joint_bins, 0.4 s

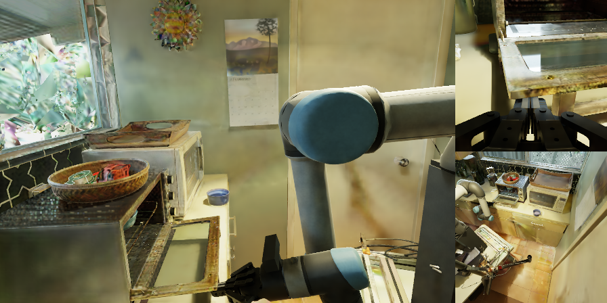R joints -174 4 96 -261 -101 4, 606 154 72, 95 -9 -31, -10 -100 0, 1. Camera 512 642 496, 13 -97 -21, -99 -12 -4

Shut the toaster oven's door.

128 94 141 150 128 128 1
